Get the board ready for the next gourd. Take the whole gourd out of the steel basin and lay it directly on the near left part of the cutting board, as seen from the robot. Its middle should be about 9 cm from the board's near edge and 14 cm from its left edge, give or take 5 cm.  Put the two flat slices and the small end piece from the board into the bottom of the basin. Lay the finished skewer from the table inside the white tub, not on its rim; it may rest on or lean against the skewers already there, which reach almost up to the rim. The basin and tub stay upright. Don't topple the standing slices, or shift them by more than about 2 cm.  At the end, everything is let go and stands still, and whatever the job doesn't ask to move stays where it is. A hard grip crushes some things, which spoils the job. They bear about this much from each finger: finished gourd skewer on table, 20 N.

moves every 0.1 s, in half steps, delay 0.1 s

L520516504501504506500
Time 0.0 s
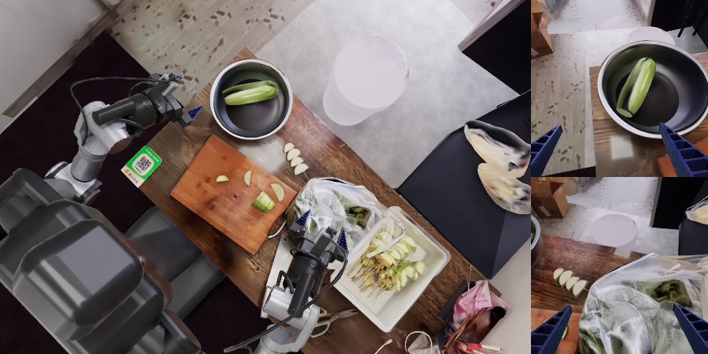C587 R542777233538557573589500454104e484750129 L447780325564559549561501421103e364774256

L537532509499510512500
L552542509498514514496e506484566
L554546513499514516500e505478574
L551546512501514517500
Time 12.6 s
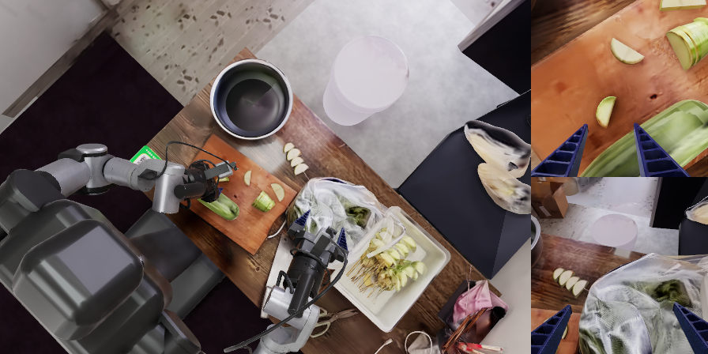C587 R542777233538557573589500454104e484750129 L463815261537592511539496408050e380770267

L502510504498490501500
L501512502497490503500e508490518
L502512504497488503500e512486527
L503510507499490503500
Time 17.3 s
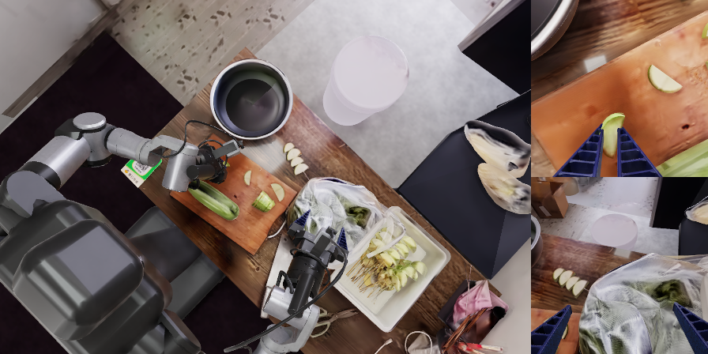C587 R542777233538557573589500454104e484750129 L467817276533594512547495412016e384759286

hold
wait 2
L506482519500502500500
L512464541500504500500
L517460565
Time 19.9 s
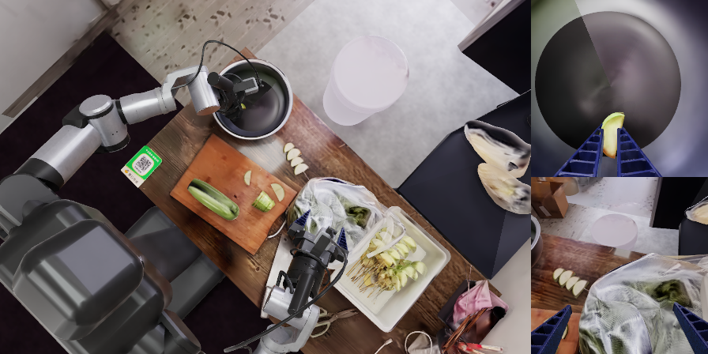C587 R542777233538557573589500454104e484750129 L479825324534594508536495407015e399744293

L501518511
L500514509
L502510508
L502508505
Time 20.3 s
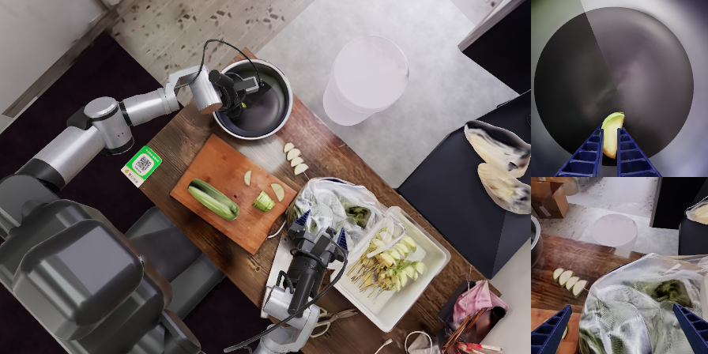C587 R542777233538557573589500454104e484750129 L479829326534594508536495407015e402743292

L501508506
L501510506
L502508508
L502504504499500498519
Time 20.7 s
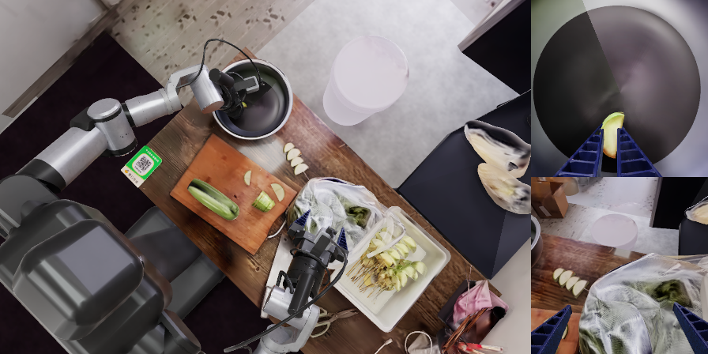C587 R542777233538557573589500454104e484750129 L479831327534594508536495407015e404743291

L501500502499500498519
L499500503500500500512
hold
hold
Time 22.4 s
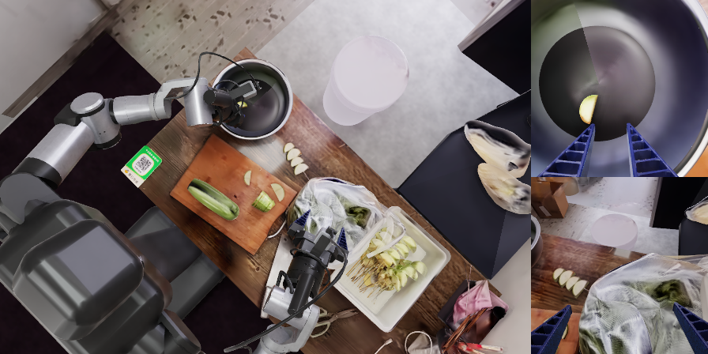C587 R542777233538557573589500454104e484750129 L480812316538591516548496412036e392746295

L504472426506490493500
L501484429505490496500
L501492429505488496500e505532467
L501500425504488494500e508536459
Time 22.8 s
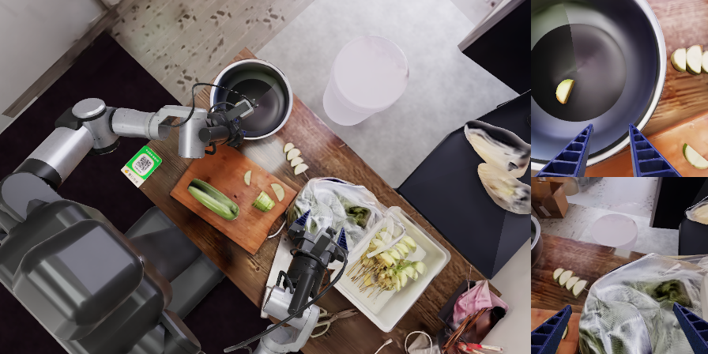C587 R542777233538557573589500454104e484750129 L481806302540588525556497417039e391751292

L499506426504488494500
L500512428505490496506
L502518427505488496506
L501520429504488494500
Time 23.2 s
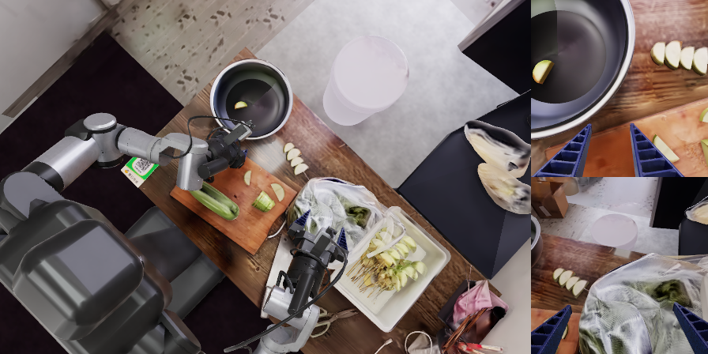C587 R542777233538557573589500454104e484750129 L482807288541585532564497424043e393757284

L499526430504490494500
L496532434505488496500e515512467
L496532438504488498500e521506473
L499518465504494498500
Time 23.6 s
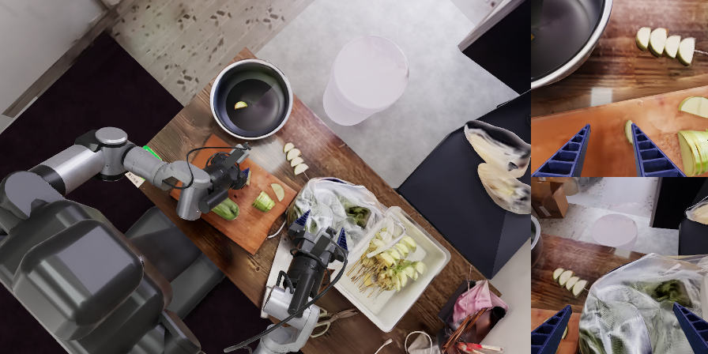C587 R542777233538557573589500454104e484750129 L482812274542582538572496430045e396761276

L500516471504496498505
L499520474504494498505
L495524469502496499500e513498490
L494520478502494499500e513494499
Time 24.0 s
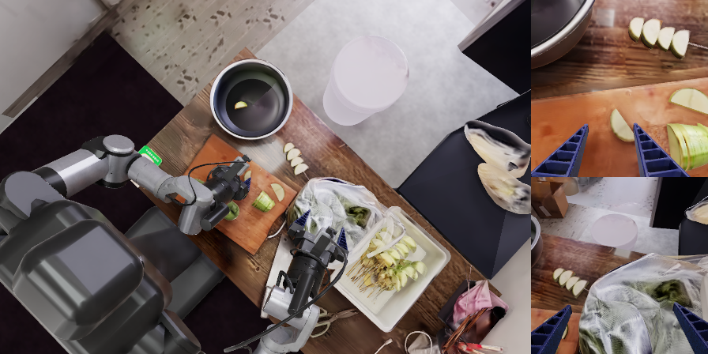C587 R542777233538557573589500454104e484750129 L483815267542581542574496433049e399762271

L500512485
L500508487502498499500
L498508490
L497510488502498499500e511492504
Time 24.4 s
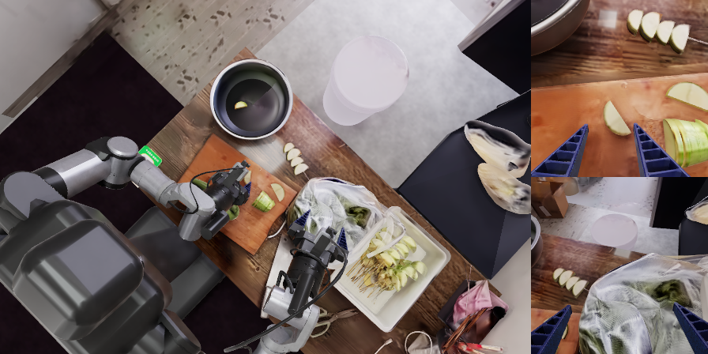C587 R542777233538557573589500454104e484750129 L483817264542580543576496435049e401761270

L498510490e513490505
L499506494504498500500
L498508492
L498504495
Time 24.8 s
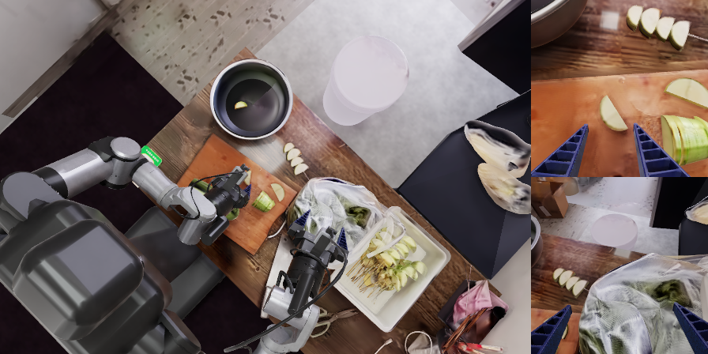C587 R542777233538557573589500454104e484750129 L483819262541579545577496437049e403760270

L497502499e504494509
Le504494509
hold
L496502502
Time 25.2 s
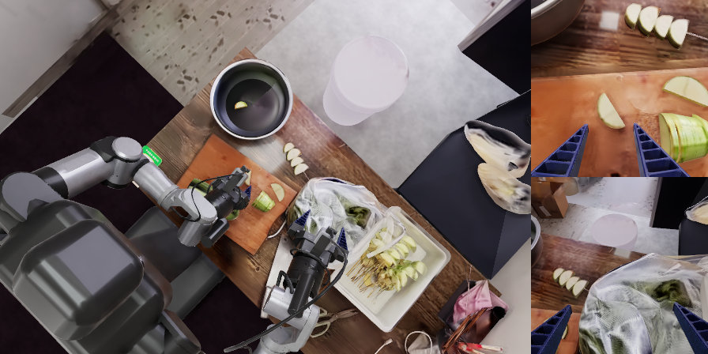C587 R542777233538557573589500454104e484750129 L483819262541579545577496437049e404760270

L496502502
hold
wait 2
L504518505
L507536510
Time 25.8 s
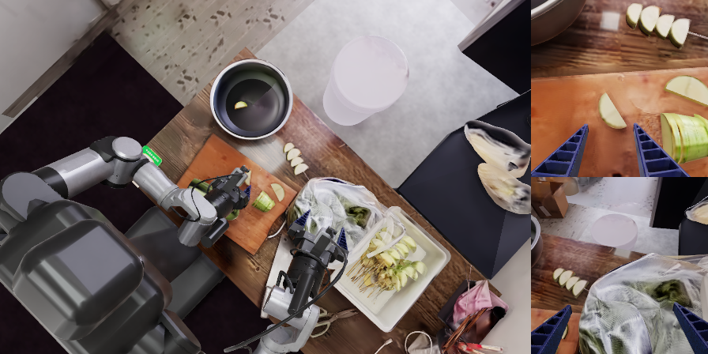C587 R542777233538557573589500454104e484750129 L483820262541579545577496437049e404760270

L505538511
L506530508
L504518505e506492508
L502512504e508490512
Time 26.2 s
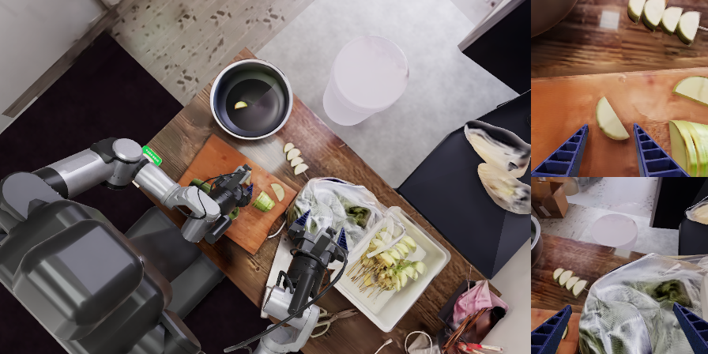C587 R542777233538557573589500454104e484750129 L484826264541579545578496437049e403760269

L504502505501502497461
L501500502499500498461
L500500500500500500475
L501500497500500500494
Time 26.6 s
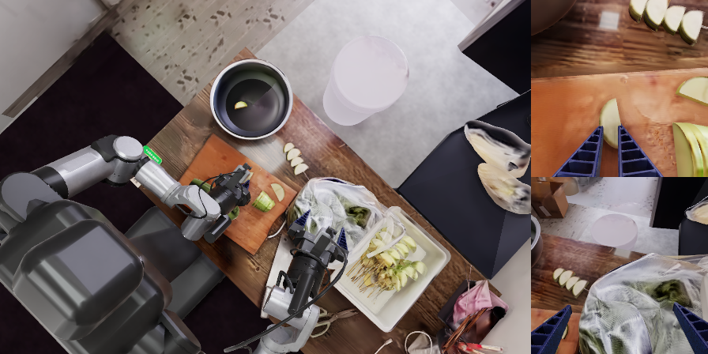C587 R542777233538557573589500454104e484750129 L484827264542579546577496437017e404759271

L501500497500500500495
L500500500500500500495
L500480515500500500505
L503458530
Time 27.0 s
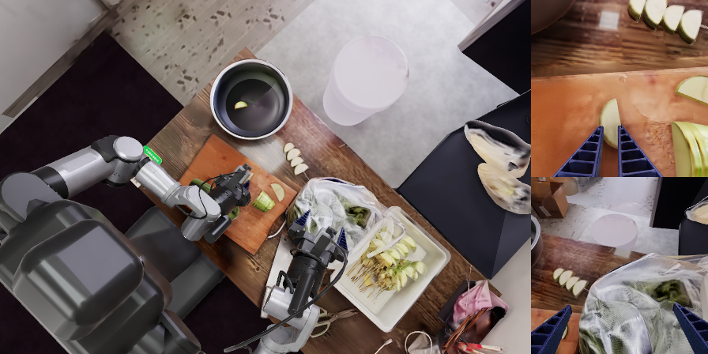C587 R542777233538557573589500454104e484750129 L484827264541579545577496437017e404758272

L510434550499504498500
L512422560499510498500
L510448542501506497500
L506480508
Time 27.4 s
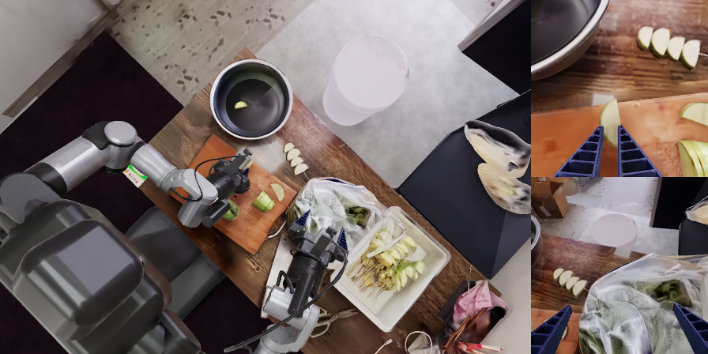C587 R542777233538557573589500454104e484750129 L485815274543579544575496434016e402754280

L500498496
hold
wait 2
L503486521
L505470544
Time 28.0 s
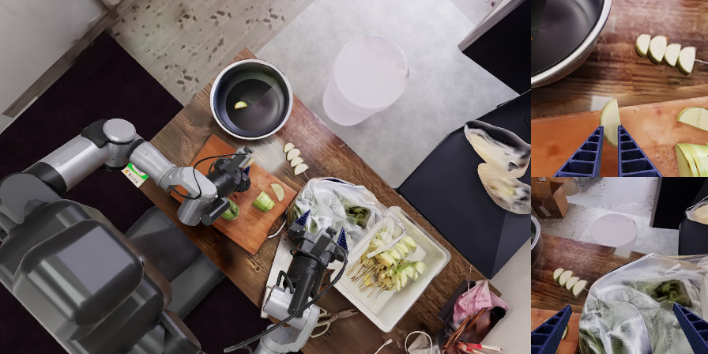C587 R542777233538557573589500454104e484750129 L485814275543579543574496433016e402753282

L510462566
L511468568
L508470571
L507480543
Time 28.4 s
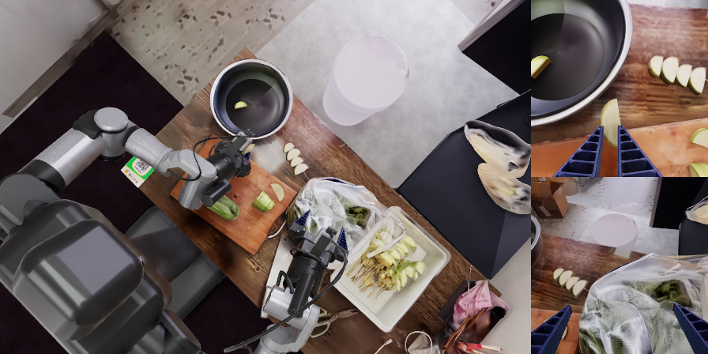C587 R542777233538557573589500454104e484750129 L486808287543579543574496433016e400749288

L507494545
L510502559
L507500583
L505498550
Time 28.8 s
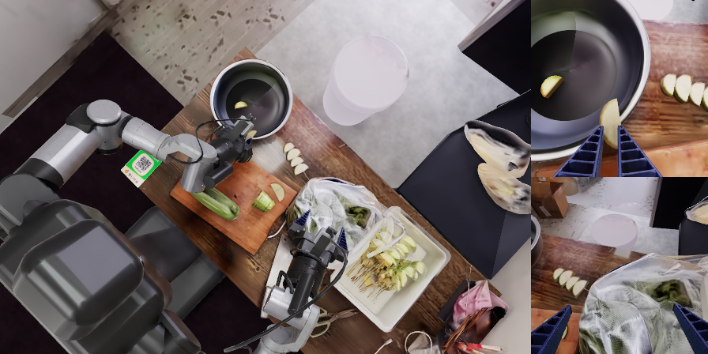C587 R542777233538557573589500454104e484750129 L487807298543579543574496433016e397747292

L504510547
L510522555
L505528573
L501516546
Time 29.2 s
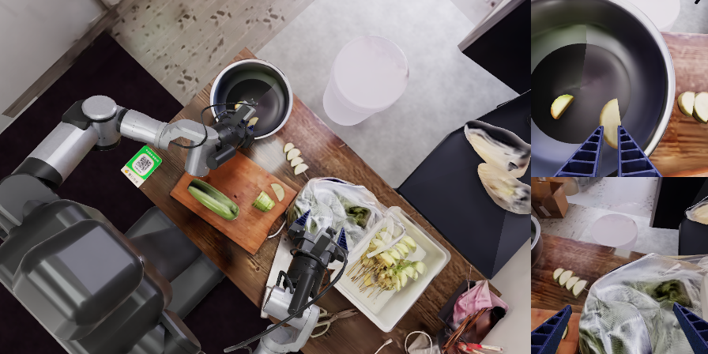C587 R542777233538557573589500454104e484750129 L488811309544579543574496433016e396745294

L502522543
L507536549
L502544563
L502544552
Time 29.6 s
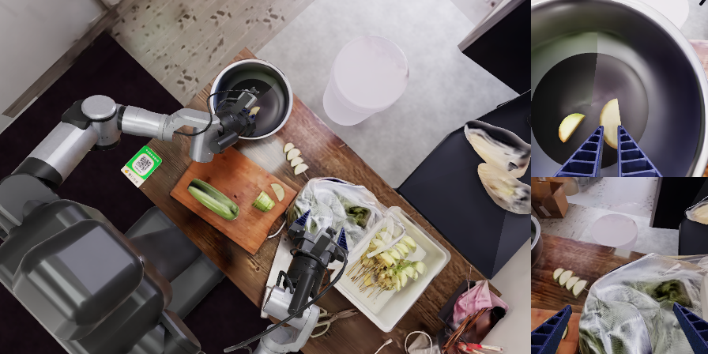C587 R542777233538557573589500454104e484750129 L489817319544579543574496433016e396745294

L501538541
L503532530
L501522522e509510487
L501518517e508510488
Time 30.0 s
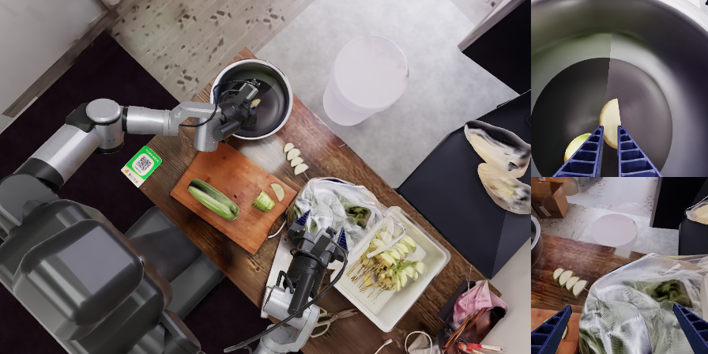C587 R542777233538557573589500454104e484750129 L490824326544579543574496433016e398746292

L500518515
L500518513
L501514511
L502510510
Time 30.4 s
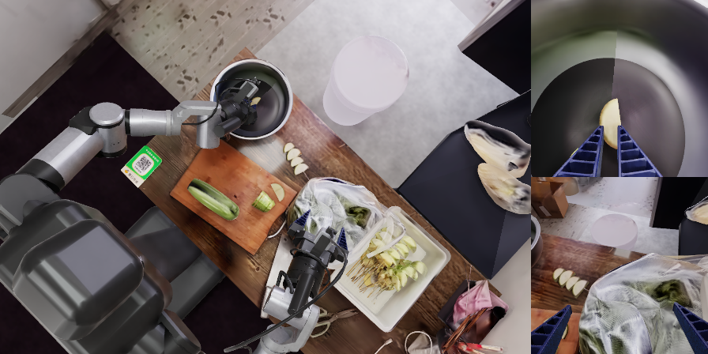C587 R542777233538557573589500454104e484750129 L490828328543579543574496433016e400748290

L502506508
L502506505
L503506507
L503506507
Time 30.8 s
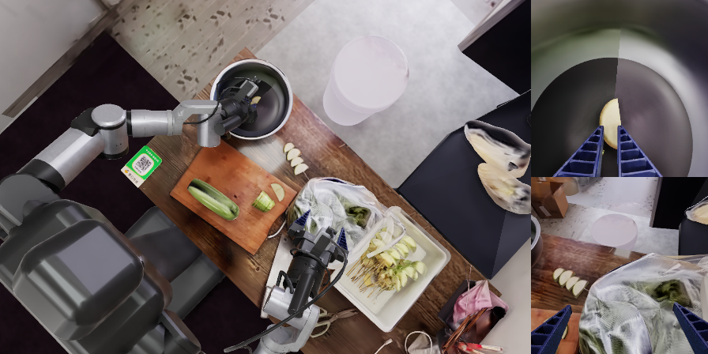C587 R542777233538557573589500454104e484750129 L490830330543579543575496433016e401748289

L502502505500500500523
L501500502500500500523
L503498501500500500513
hold
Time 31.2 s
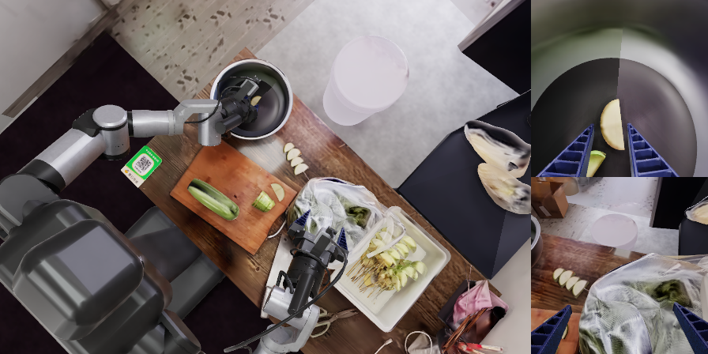C587 R542777233538557573589500454104e484750129 L490831330543579543575496434037e401748288

hold
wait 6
L493476490
L487452482
L492442468501518497500
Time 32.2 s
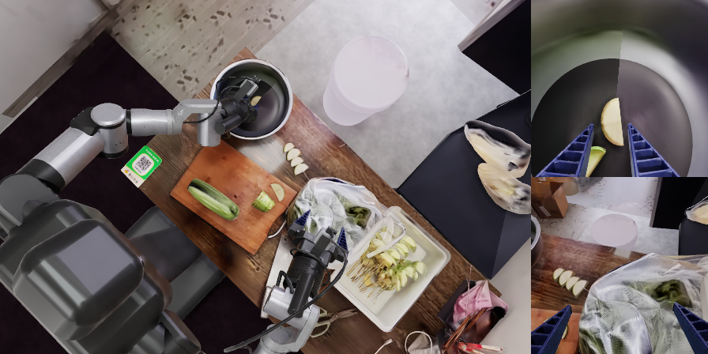C587 R542777233538557573589500454104e484750129 L489828329543579544575496434037e399747290

L496440458501534497500
L497446451500536500500
L502450442500536500500
L508458437502538499500
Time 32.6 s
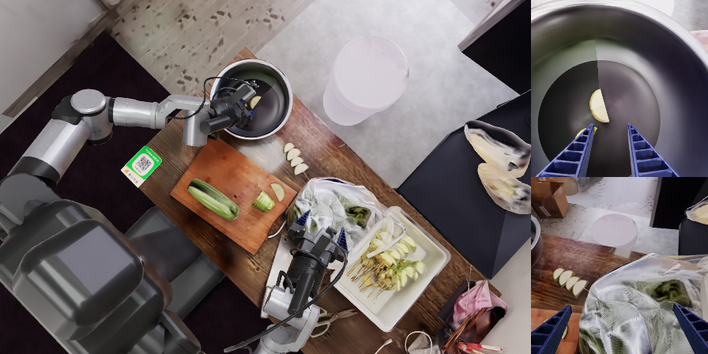C587 R542777233538557573589500454104e484750129 L488816321552579534559496419037e390744298

L514460439503538501500
L518468434501536502500
L521470435502534499500e501496502
L510484460502520499500e497504499
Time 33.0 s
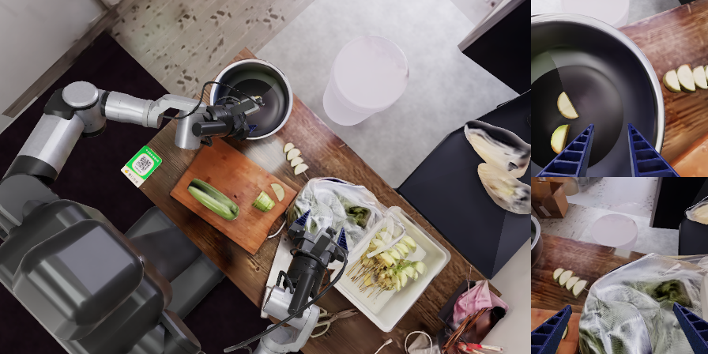C587 R542777233538557573589500454104e484750129 L492808308559579519535497406037e388740301

L512488459499520498500
L518488443500530500500
L515490460500522500500
L514494458500522500500
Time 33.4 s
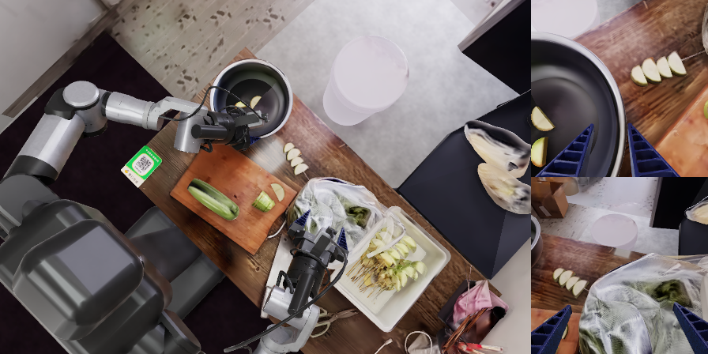C587 R542777233538557573589500454104e484750129 L495805298562578509518497402037e389739301

L518498443503530501500
L515498460503520501500
L513504461501520502500
L516510444501530502500
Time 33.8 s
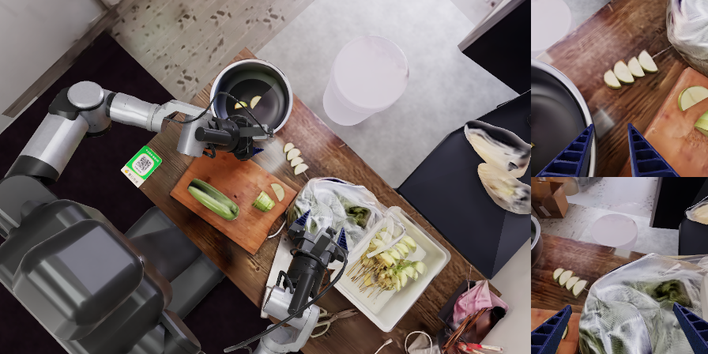C587 R542777233538557573589500454104e484750129 L498804289562578499500498400037e392738300

L512506459500520500500e515508489
L509512463500520500500e514510487
L515520447500530500500
L511514462500520500500
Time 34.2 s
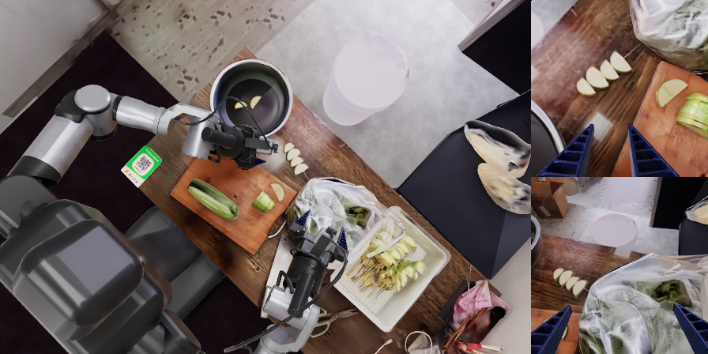C587 R542777233538557573589500454104e484750129 L501806278561578487481498402037e396739298

L509518467503518501500
L512528449503530501500
L509522461501520502500
L506522475501516502500
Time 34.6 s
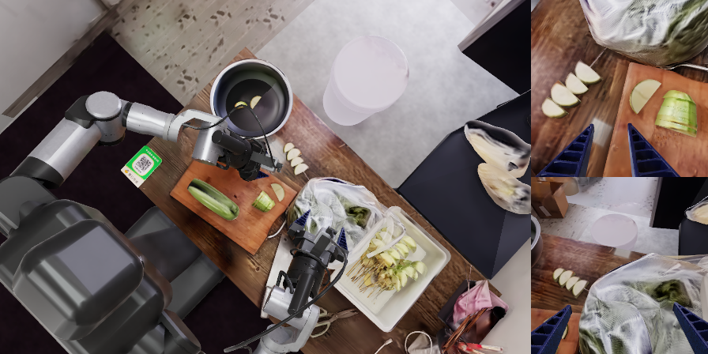C587 R542777233538557573589500454104e484750129 L504810268558578477464499407037e402740295

L507526466500522500500
L508528464501520502500
L502516486501510502500
L503514488500508500500
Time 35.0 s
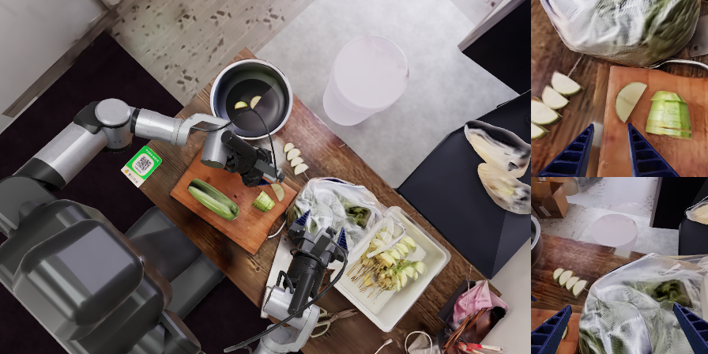C587 R542777233538557573589500454104e484750129 L506814262554578469451499413037e406741291

L502518486501510502500
L501516484501510502500
L502512490500508500500
L500512491500506500500
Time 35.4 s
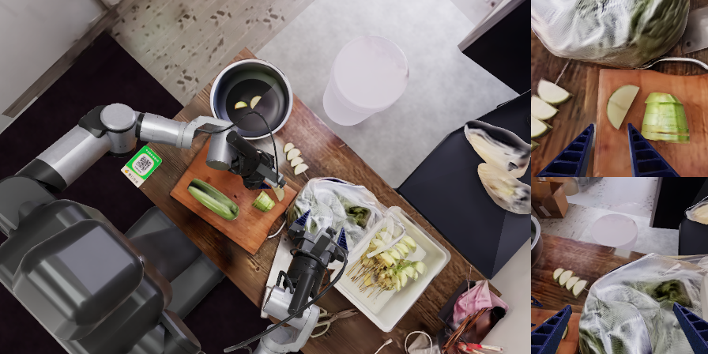C587 R542777233538557573589500454104e484750129 L506817259551579466445500417037e409742288

L500510491500506500500
L500508491
L501508493501504502500
L500510491501506502500
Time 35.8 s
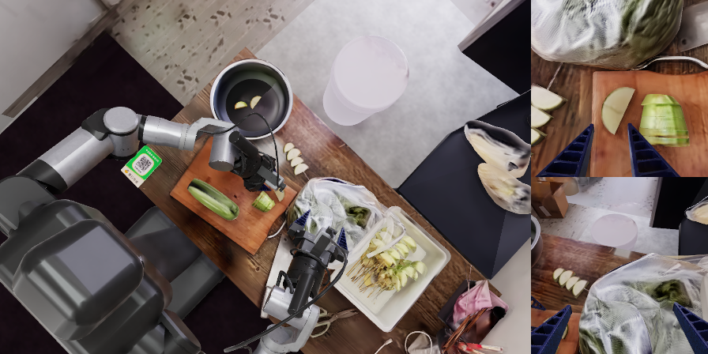C587 R542777233538557573589500454104e484750129 L507818257550579464441500419037e410742286

L500506496
hold
hold
hold
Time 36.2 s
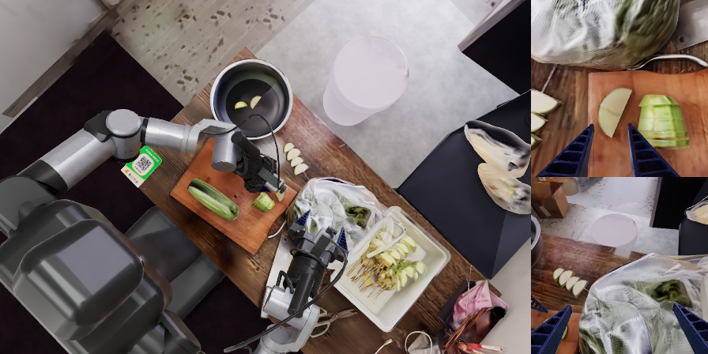C587 R542777233538557573589500454104e484750129 L507819256549579463440500420037e411742284

hold
L505516498500500500505
L511534495500500500505
L509536496
L506532499
L504520500
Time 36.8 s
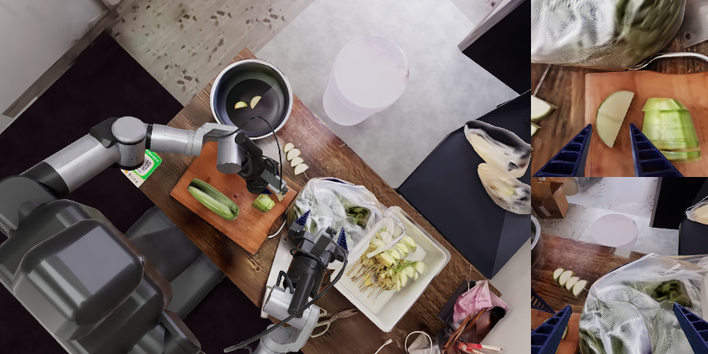C587 R542777233538557573589500454104e484750129 L509825255549579463439500421041e414744280

L502514499
L500508500500500500474
L499504498500500500474
L500500500500500500485
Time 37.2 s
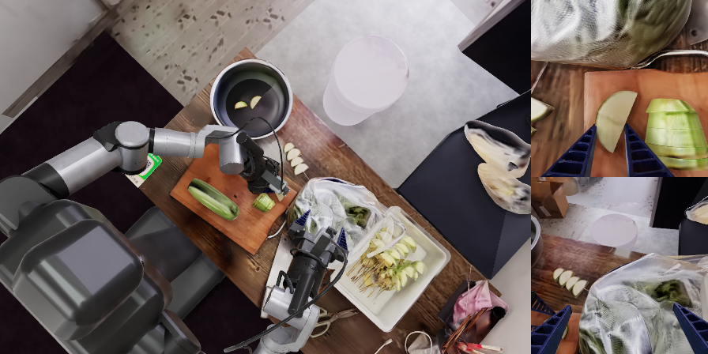C587 R542777233538557573589500454104e484750129 L509827255549579463439500420027e415744278

L497502499500500500492
L497502499500500500492
L498502501500500500492
L494482520
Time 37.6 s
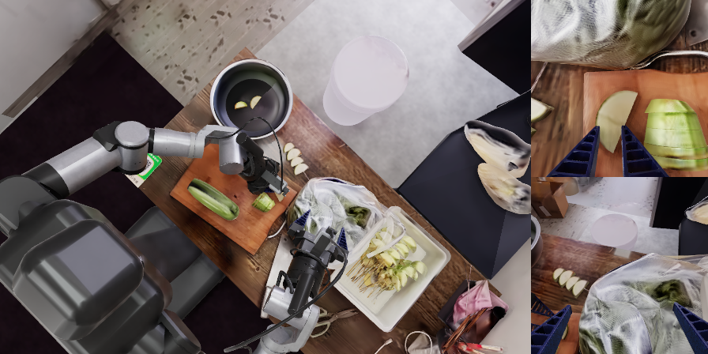C587 R542777233538557573589500454104e484750129 L509827255549579463439500420024e415744279

L490462540
L486442561499486498490
L486430570499472498490
L487460539502484499490e469476547
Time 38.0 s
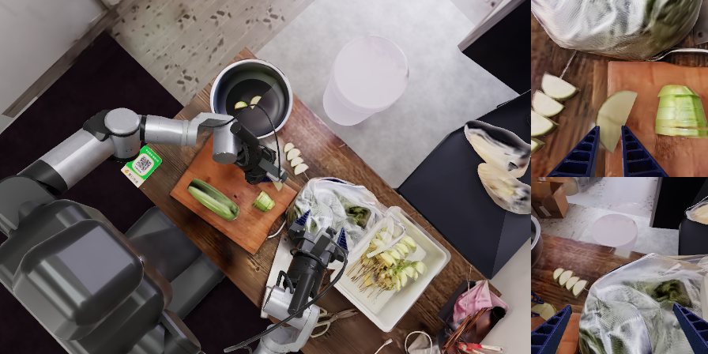C587 R542777233538557573589500454104e484750129 L507818266552579467447499415024e410742286

L496488500
L498500492
hold
hold
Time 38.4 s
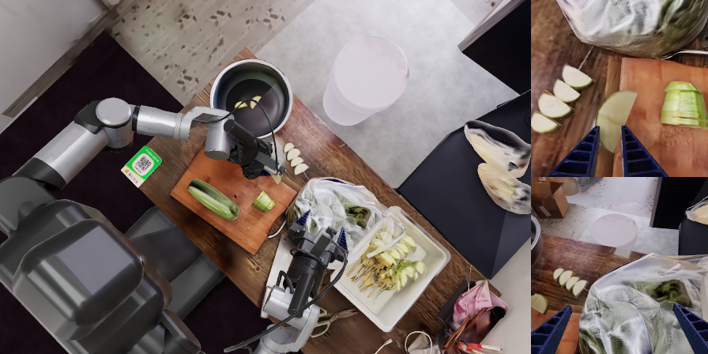C587 R542777233538557573589500454104e484750129 L506815268553579469450500413024e406739292

L497490523500492500490
L493480547500482500490
L490476564500476500490
L489474562499474498490
L491480552501478497490
